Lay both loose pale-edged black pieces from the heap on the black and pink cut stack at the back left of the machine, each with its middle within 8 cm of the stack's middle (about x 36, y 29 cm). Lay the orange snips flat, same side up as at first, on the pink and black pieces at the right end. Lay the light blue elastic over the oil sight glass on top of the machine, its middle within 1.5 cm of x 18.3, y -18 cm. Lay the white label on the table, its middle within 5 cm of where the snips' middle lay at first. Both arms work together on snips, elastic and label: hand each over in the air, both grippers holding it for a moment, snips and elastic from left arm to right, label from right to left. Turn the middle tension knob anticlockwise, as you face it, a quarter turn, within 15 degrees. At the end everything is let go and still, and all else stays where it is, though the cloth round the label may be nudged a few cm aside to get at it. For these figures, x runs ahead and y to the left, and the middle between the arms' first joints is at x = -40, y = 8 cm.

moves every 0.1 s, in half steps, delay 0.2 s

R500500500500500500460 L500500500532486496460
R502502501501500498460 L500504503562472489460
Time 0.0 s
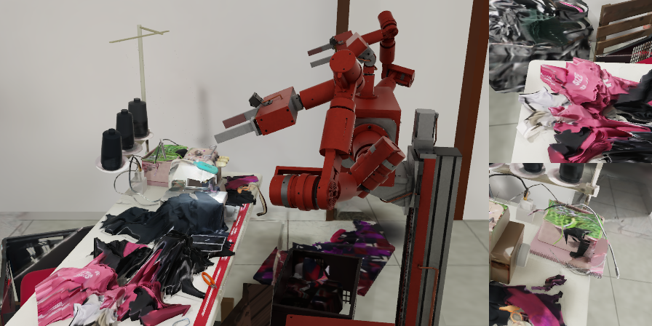C520 R562595791406534508499474596094e649616829 L488597560409540514514496599094e538611504

R502502501501500498464 L500504503568468487462
R500502500502500501482 L500504500568468487480
R500502500502502501493e486496507 L500504500568470487491
Re486492507 L500504503567470489500
L500504503568468487500
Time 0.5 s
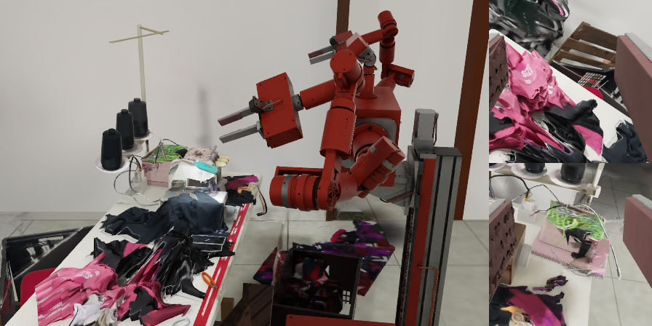C520 R562595791406533508499474597044e648616829 L488597560409539515484435574043e538611504

L502504501568470487500
L502504501535484493500e488500508
L499504502e485498508
L499506502
L500504503
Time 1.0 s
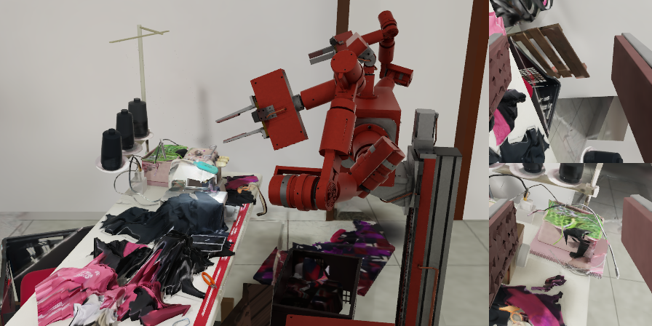C520 R562595791406534508499474596043e647615830 L488597560409540514467412534042e537611504

L500504503
L500504503
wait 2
L493508505503500497500e496502502
L478528520509498487500e486506507
L457554542518498473500e473508516
L441586560525496461500e461520524
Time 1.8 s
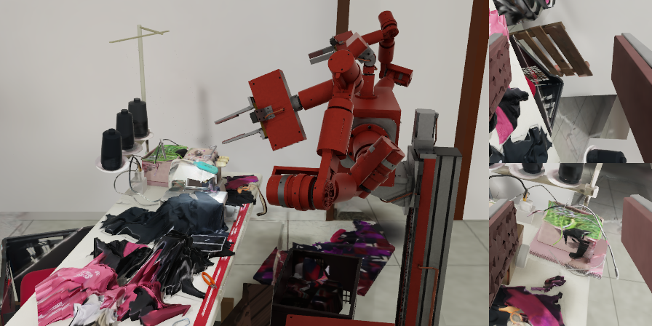C520 R562595791406534509499474596043e647615830 L486600561411543515463413532041e534613506

L433620572530490452500e453532531
L433652582531484445500e449544538
L442682587531478439500e448556543
L460710590529474435500e451572548
L483728585524470434500e459584549
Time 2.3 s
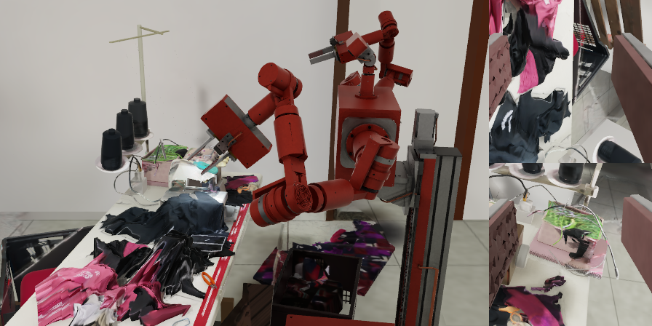C520 R562595791406534509499474596043e647615830 L468634581436574523425434501041e524622514

L508732580519466437500e469588549
L531722571514466444500e481588547
L550700558509468450500e492584540
L558670546504474459500e499574536
L550624534502482470500e504556527
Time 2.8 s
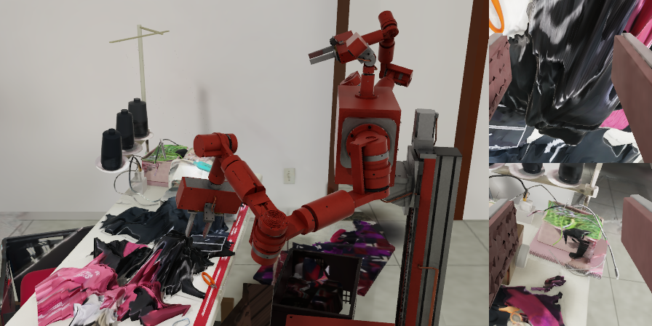C520 R562595791406534509499474596043e647615830 L471693601476594524408486465041e516642526

L533570520501490483500e504532514
L515526507501496493500e502512504
L504504501
hold
hold
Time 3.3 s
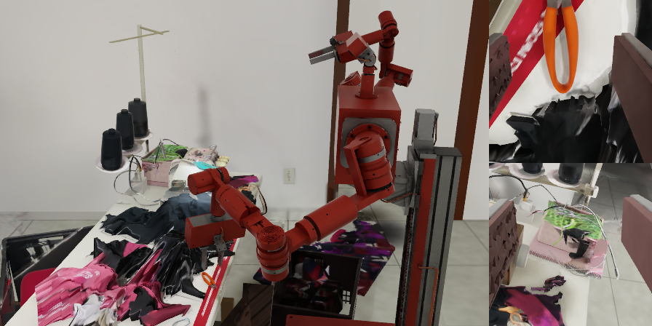C520 R562595791406534509499474596043e647615830 L478711606489597523410500456041e517653531

hold
L494534513e499514510
L488598532e502542528
L494610535e507548529
L501556517e504524514
L503510503
hold
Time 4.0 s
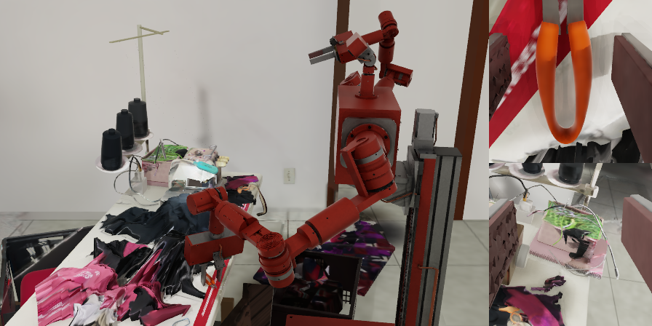C520 R562595791406534509499474596043e647615830 L477728612489597523410501456041e517658534

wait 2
L500502500
L500504500
hold
L500504500
L500504500
L500504500
hold
L500504500
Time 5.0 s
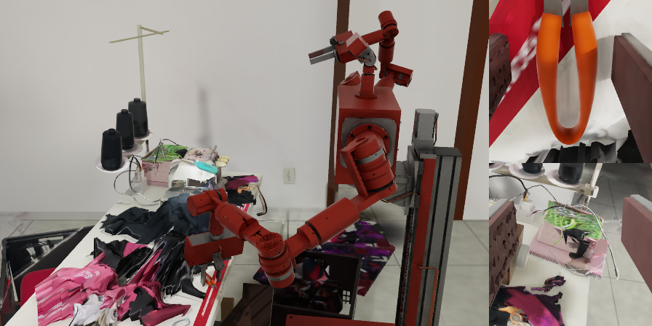C520 R562595791406534509499474596043e647615830 L477728612489596524410501456041e517659535

L500500500
L500500500
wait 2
L500502500500500500495
L500500500500500500495
L500500500500500500490
L500502500500500500490
L500500500500500500490
L500500500500500500490
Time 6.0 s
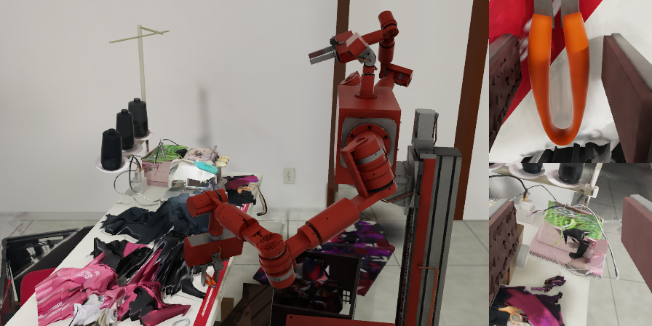C520 R562595791406534509499474596043e647615830 L476728612488596524411500455030e517659535

L501500498500500500490
L501500498500500500490
L500500500500500500490
L502500501500500500495
L502500501500500500495
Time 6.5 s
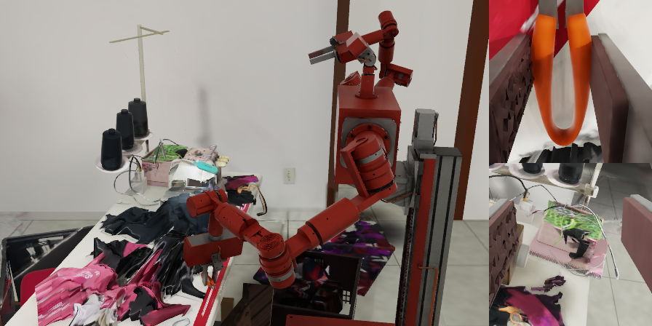C520 R562595791406534509499474596043e647615830 L476728611488596524411500455022e517659535

L500500500500500500495
L501500498500500500505
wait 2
L500480503
L500460506
L502442523500506500500
L503426542500510500500
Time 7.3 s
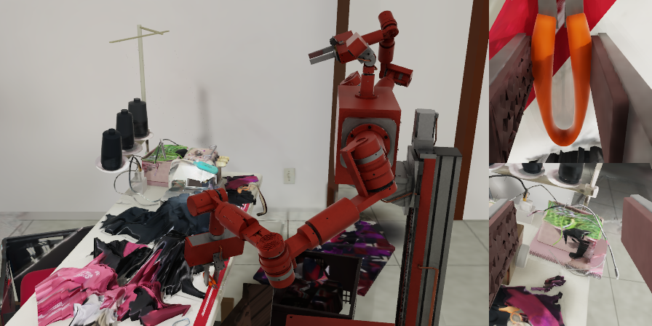C520 R562595791406534509499474596043e647615830 L477725611489597523410500455023e516657537

L506420558500512500500
L507420566502514501500
L507418569502516501500
L507418569500516500500
L505418568499514502500
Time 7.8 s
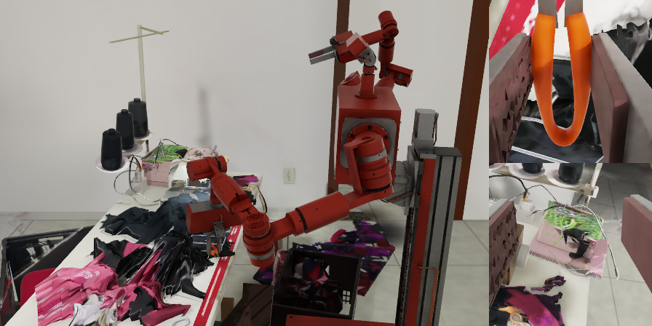C520 R562595791406534509499474596043e647615830 L479704626492597525406501466023e507648547

L508418567500514503500
L507416569502516501500
L505418568500516500500
L508418567500514500500
L510418569502514501500
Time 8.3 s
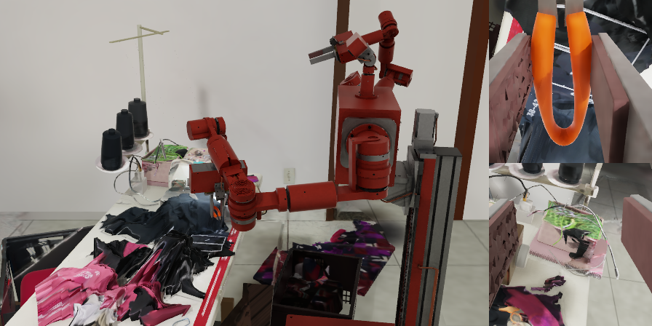C520 R562595791406534509499474596043e647615830 L481683645496597525402501480023e500633566

L508418567500516503500
L508418567499516502500
L510418569500514500500
L511418567502514501500
L509422563502514501500
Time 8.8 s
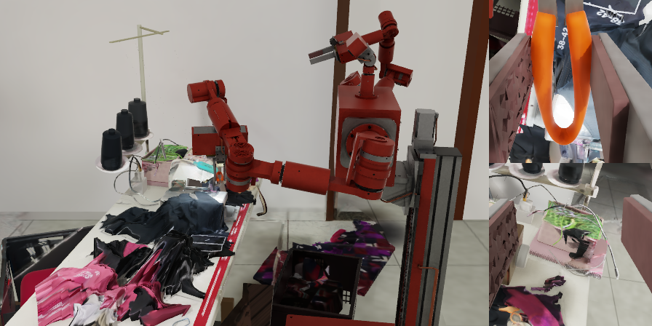C520 R562595791406534509499474596043e647615830 L483661663499597526400501493023e501616586

L509428560500512500500
L508444546500510500500
L507458535499508502500
L504480520
L502494504
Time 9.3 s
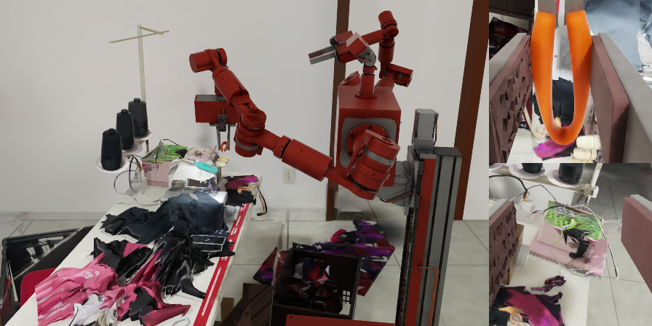C520 R562595791406534509499474596043e647615830 L485644677502597526400501504022e507603602

hold
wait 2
Re500498500
R500496497501498496500e503490497
R498492496504496493500e506478492
R496490492505496491500e509470489
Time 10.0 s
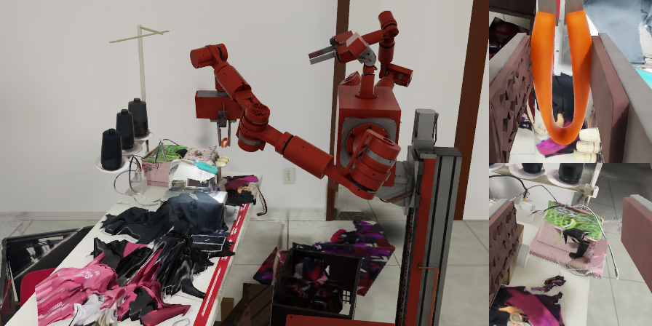C520 R562595791407535509499473596043e647613829 L486643678502597526400500505022e509601605

R495486488506496490500e510458485
R492482485509494487500e508448481
R487480481511492483500e505438478
R480476478513490482500e499430476
R471474473513488482500e491422474
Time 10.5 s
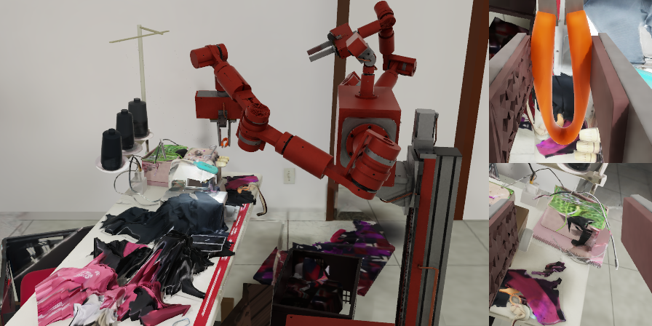C520 R560590788411545506490467594043e648602825 L486643678502597526400500505022e509601605

R463474466512486479500e481414470
R454476458514484478500e468408467
R444480452515480479500e453406465
R433484446515476476500e436408464
R423488440515476476500e422406460
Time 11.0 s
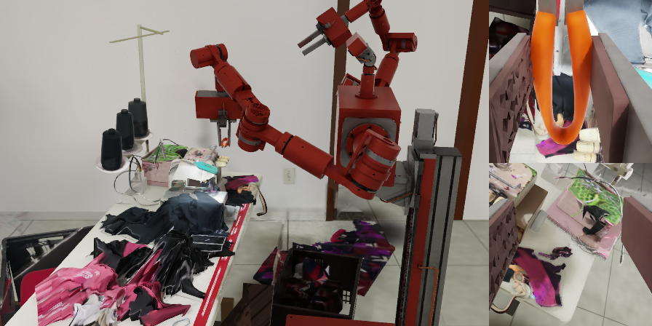C520 R550583778420560501469458586043e641579817 L486643678502597526400500505022e509601605

R414498432512474476500e407414458
R407512424511470475500e392424458
R404522416511466475500e379436457
R400534410508466475500e370452455
R403550404504466477500e364468456
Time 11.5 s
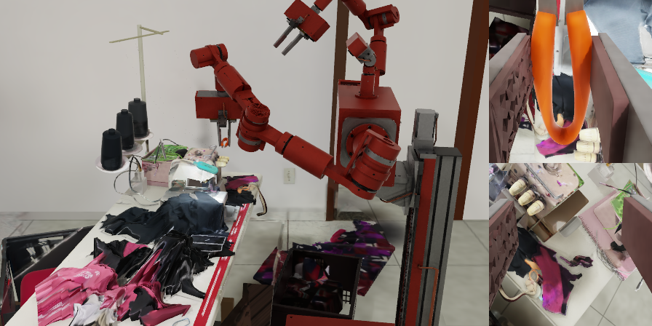C520 R526583758437577489438459567043e616559806 L486643678502597526400500505022e509601605

R405562398501464477500e362484456
R411570398498462477500e360500455
R421580396495464478500e363516454
R429586395493468481500e369530454
R441584397491468482500e380540456
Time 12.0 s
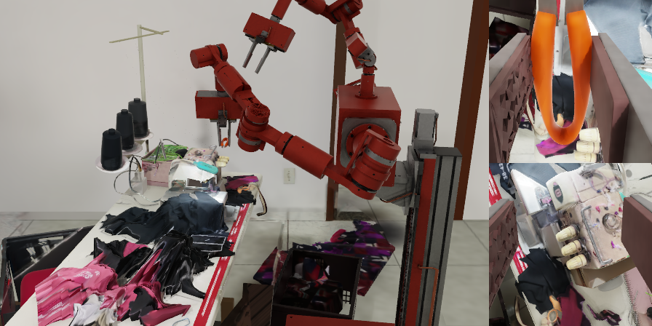C520 R501599732460587472413474541043e581555794 L486643678502597526400500505022e509601605

R451588400489470482500e389550455
R463586405486474483500e403556460
R472578413486476486500e415558462
R478572421488480487500e426558463
R485566432488484490500e441554468
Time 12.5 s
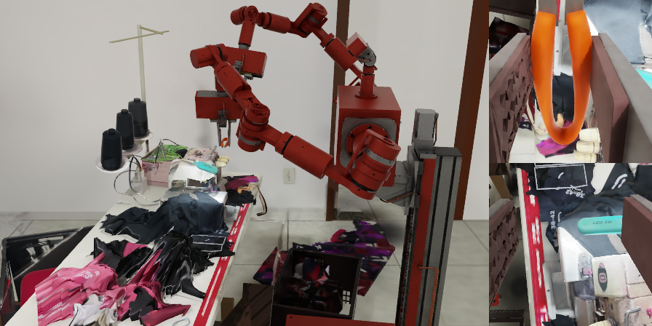C520 R489621706483587454402491518043e553567783 L485643678502597526400500505022e509601605

R491554443489486491500e454546474
R495542454491490492500e464540477
R497530466492492494500e476530485
R500516482495496496500e487516491
R501506493e497506497
